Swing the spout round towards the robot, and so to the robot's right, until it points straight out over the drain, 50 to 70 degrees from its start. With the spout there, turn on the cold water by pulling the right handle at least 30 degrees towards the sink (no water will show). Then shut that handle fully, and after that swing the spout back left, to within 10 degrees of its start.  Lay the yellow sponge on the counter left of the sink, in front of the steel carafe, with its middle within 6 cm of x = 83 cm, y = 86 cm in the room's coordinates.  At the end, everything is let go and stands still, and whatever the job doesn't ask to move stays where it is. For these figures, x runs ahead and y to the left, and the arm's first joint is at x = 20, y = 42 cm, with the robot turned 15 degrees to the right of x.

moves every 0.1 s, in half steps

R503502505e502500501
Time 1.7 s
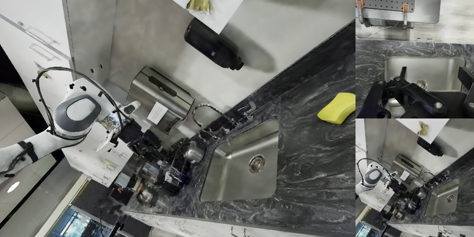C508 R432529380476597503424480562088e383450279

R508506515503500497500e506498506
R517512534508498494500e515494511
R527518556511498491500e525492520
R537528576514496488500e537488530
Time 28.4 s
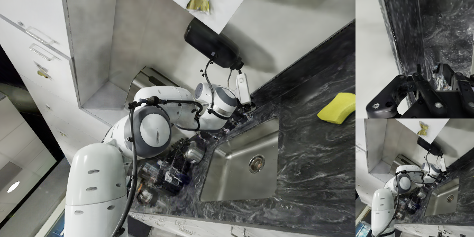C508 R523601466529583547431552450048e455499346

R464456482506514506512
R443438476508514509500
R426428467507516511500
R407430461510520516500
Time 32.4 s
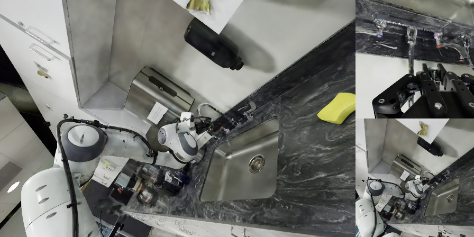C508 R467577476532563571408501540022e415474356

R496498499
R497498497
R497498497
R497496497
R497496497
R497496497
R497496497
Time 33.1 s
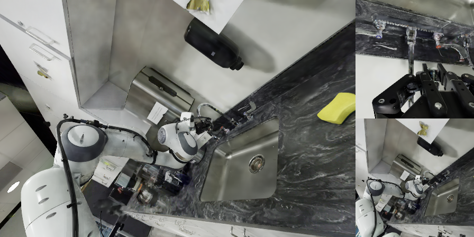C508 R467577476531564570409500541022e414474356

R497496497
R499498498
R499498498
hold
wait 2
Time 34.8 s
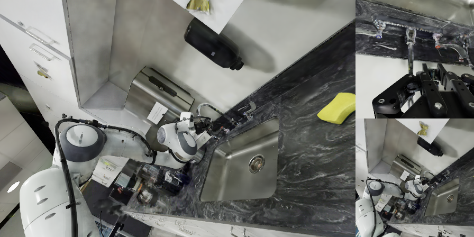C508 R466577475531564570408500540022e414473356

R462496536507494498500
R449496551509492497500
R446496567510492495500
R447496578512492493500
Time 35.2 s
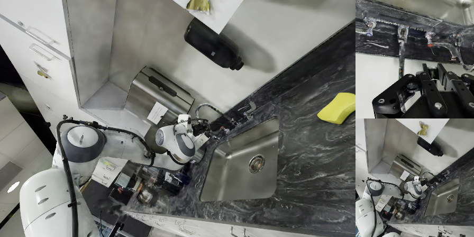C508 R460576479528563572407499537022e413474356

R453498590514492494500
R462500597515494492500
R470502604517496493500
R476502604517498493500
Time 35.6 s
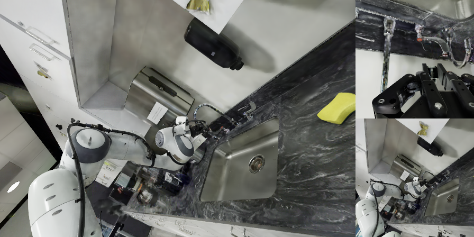C508 R455575488526560576406499534023e411478360

R483502589514500494500
R489502582512500493500
R494502575512500493500
R497502572512500493500
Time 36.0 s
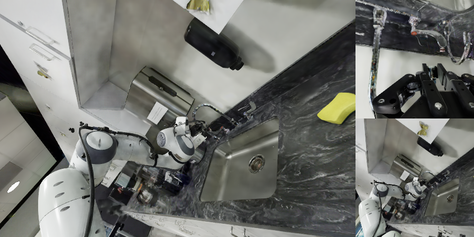C508 R453575495526557578406499533023e410482364

R496502566510500495500
R498502560510502495500
R497502556508502494500
R498502554508502494500
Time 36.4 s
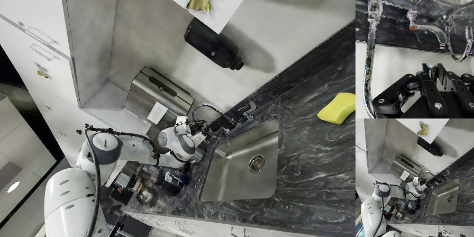C508 R454575499527555579406499533023e410485366

R496502553507500496500
R496502553507500496500
R495504549507500496500
R495504542506500495500
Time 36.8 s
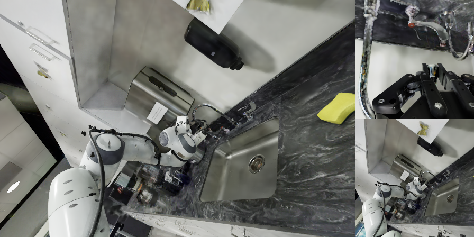C508 R454574502527554580406499533023e410488367

R495504538
R494504534
R492504531
R493504529
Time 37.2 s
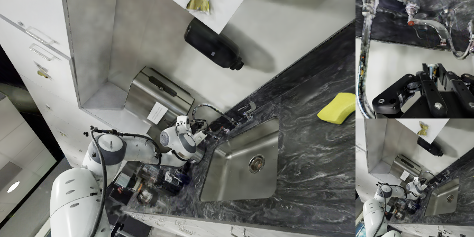C508 R454574504528553580406499533023e410489368

R492504527
R491504522
R491504516
R489504509
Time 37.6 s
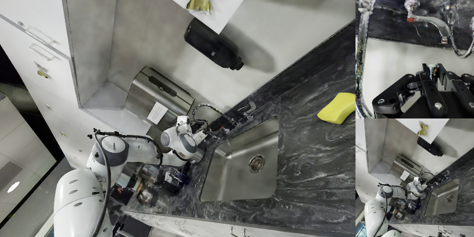C508 R455574506529551581406500534023e409491370

R488504505
R489504503
R487502500
R487502500
R487502500
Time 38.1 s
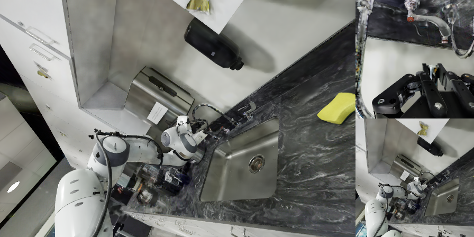C508 R455574507529551581406500534023e409492370

R494502500498500499523
R502502499498500499523
R496502472496498501540
R495502440493498502540
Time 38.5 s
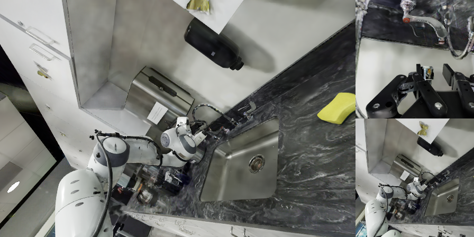C508 R452575507528552581406500533048e408492370

R496500411491496503540
R493492387489496503536
R494482370486494504527
R497476361486496504518
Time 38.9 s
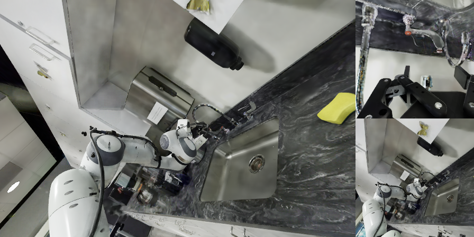C508 R451578499526556578405500532083e409487367

R502476356484498505509
R507476354484500505500
R514480354483502507500
R519482355483504509500
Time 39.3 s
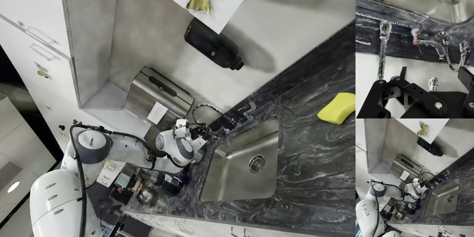C508 R452577485526562574406499533088e410477360

R526486355481506509500
R529488358480508511500
R532492361482510511500
R533494366481512513500
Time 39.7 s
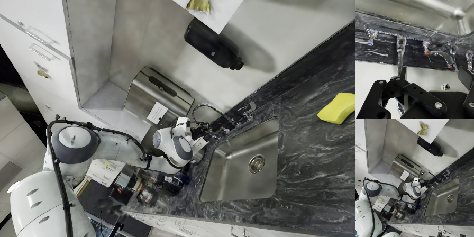C508 R457578472527568569407499537088e412470353

R538500369483516514500
R541504374485518514500
R545508380487522515500
R550512384487524515500
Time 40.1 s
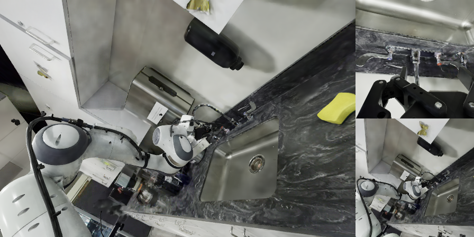C508 R464581458528575560411497545088e414466347

R555516389487526515500
R560516393489528515500
R561516397489530515500
R561518397489530515500
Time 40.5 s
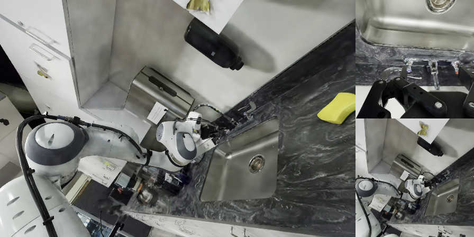C508 R473586447531580552417495556088e415465345

R560516399491532514500
R560516399491532514500
R560516401491532514500
R560518401491532514500
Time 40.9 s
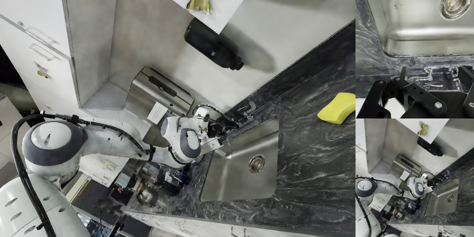C508 R483591437533584543426494567088e417465344

R561518404494534513500
R561518404494534513500
R563520404494534513500
R562524406494534513500
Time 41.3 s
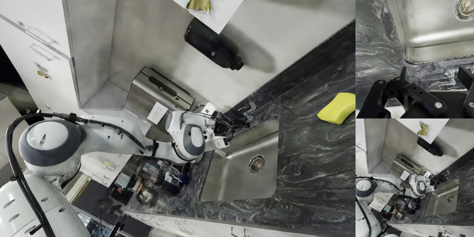C508 R491594428534587536435494576088e418465344

R564524407494536513500
R566524409495536511500
R569524412495536511500
R570522417495536509500
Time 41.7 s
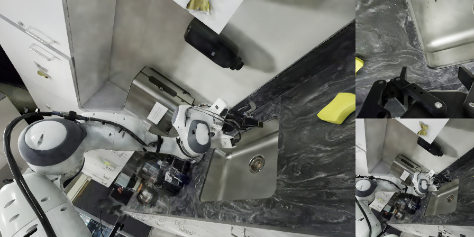C508 R501598416535590526450494586088e420466344

R571522419495536509500
R573522420495536509500
R573520420495536509500
R573520420495536509500
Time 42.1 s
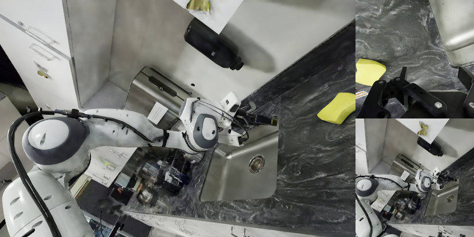C508 R511601406535592518463496593088e422468346

R573518418496536507500
R574518416496538507500
R574516416496538507500
R574516416498538508500
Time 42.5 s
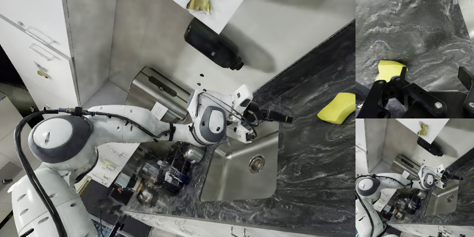C508 R520603396534593510478498598088e425470347

R576514417498538506500
R576514415498536506500
R571512417498536506500
R563512425498532506500
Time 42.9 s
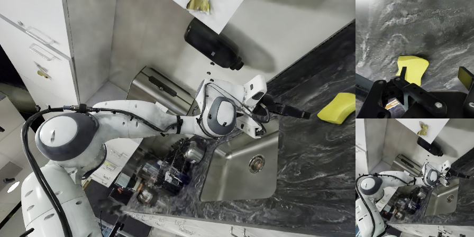C508 R530605386533594503493499600088e429473348

R554510435499528504500
R538508451501522502500
R530506457501520502500
R528506458501518504500
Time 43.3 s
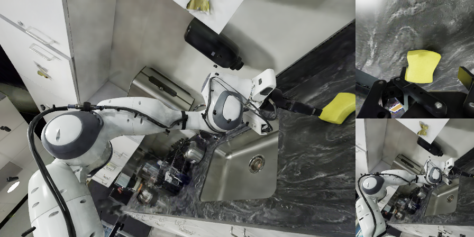C508 R536606382533595500501500600088e431475349

R526504456501518504500
R526502456501516502500
R524502457501516502500
R521504458501514502500
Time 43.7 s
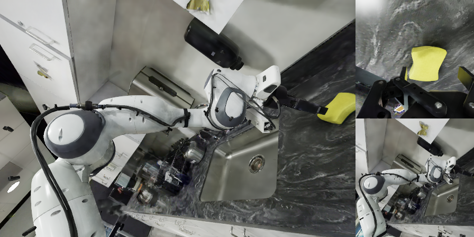C508 R538606380532595498505500600088e432476349

R521504460501514502500
R521504460501514502500
R518502464501514502500
R513502466501512502500
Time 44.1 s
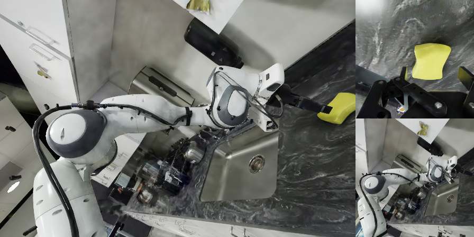C508 R540607378532595497508500600088e433477349

R509500469501510502500
R507500471501510502500
R507500471501508502500
R507500471501508502500
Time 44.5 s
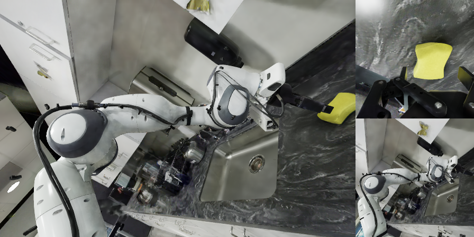C508 R541607377531595497509501600088e434477349

R506500475501508502500
R501500484
R497498495
R493498502
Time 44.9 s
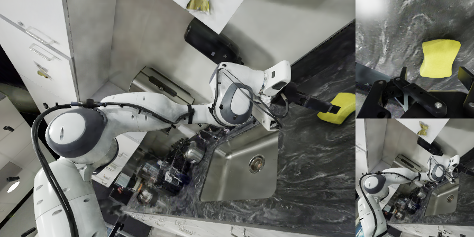C508 R542607374531595496513501599088e435477348

R492498506
R494496505
R494496505
R496496501
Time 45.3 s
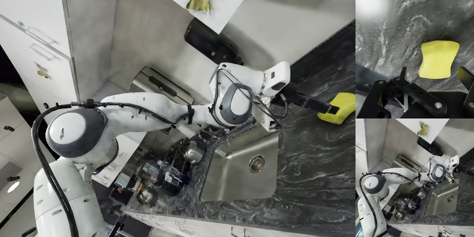C508 R542607374531595496513500599088e435477349

R496496501
R496496499
R496496499
R496498499
R497500497
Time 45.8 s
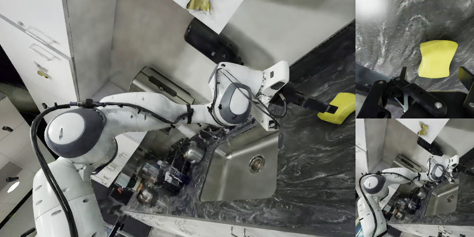C508 R541607375530595496513500599088e434477348

R497500497
R497502497
R497502497
hold
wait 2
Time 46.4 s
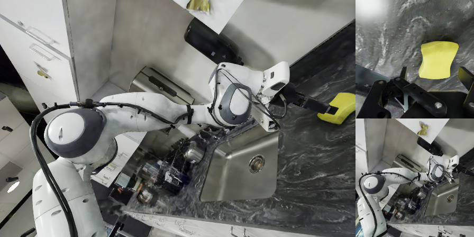C508 R541607374530595496513500599088e435477348

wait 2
R512510516500496500500
R522522532498494499500
R530538532498494499500
R540552527
R546562514
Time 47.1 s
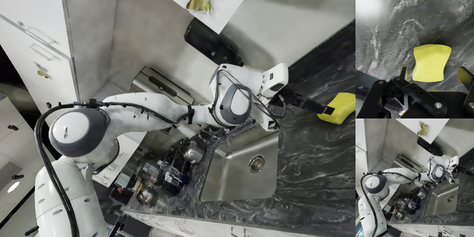C508 R541609378530595498511499599088e435478349

R546566506
R541554504
R538548505
R536542507
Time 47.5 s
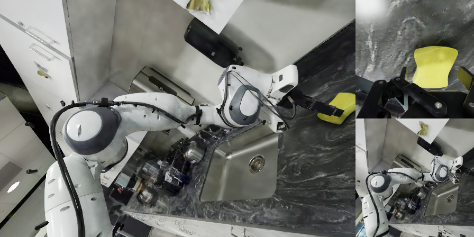C508 R543615378529596496511501599088e439483351

R535538509
R533538508
R533538508
R533538508
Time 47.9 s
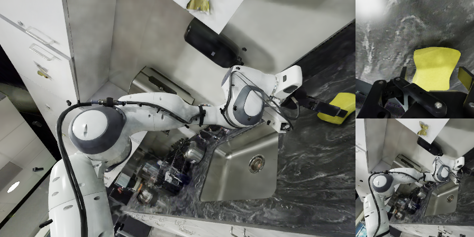C508 R544618378528596496511501599088e440485351

R531536508
R531532508502498494500
R529530507502498494500
R527526506
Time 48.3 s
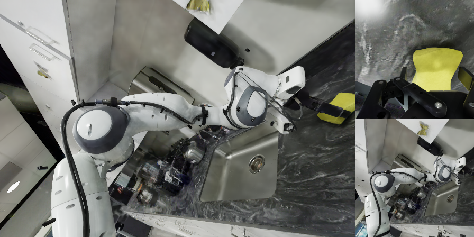C508 R545620378529596496511501599088e442487351

R527524506
R525522508
R525520508
R525520508501498496460
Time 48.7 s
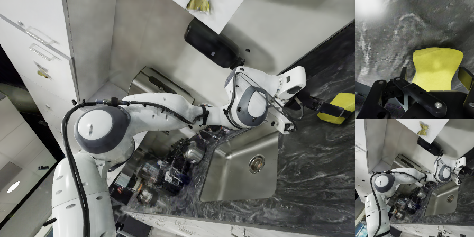C508 R545620378529596496511501599087e442487351

R525520508501498496460
R522520505501498496460
R516516503501498496460
R508510500501500498460
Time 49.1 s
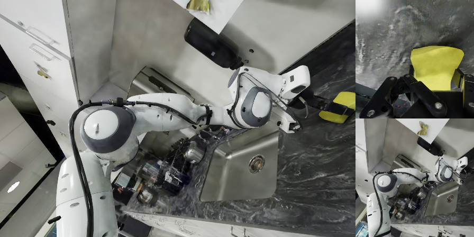C508 R548622379531595497510500600066e443490352

R504506501500500500460
R502502501500500500460
R500504500500500500460
R498504499
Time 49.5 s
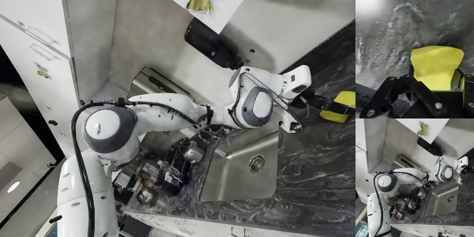C508 R549622379531595497510500600066e443490352

R498502499
R496504499
R496504499
R496504499
R496502499
R496502499
R496504499
R496504499
R496504499
R496504499
R496504499
R491474501
R488446505
R481420509
R472396510
R447390515499496504490
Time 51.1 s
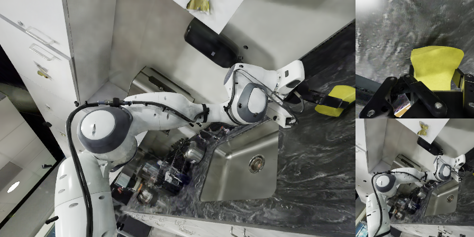C508 R550615382533594498509499600066e441488352

R424396516498494506490
R398418519496488507490
R385438519495486509490
R376458521495484509490
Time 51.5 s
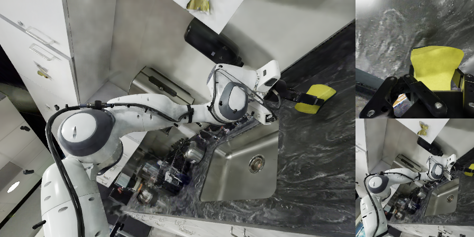C508 R542606389533594501503498600066e434480352

R377470519496482507490
R380474517494482505490
R385474519497480503490
R387474520497480503490
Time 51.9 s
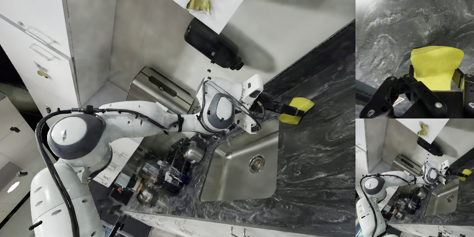C508 R528606396532595503493499600066e427476352

R389474520498480501490
R391474521498478501490
R390474523499478502490
R390474523499478502490
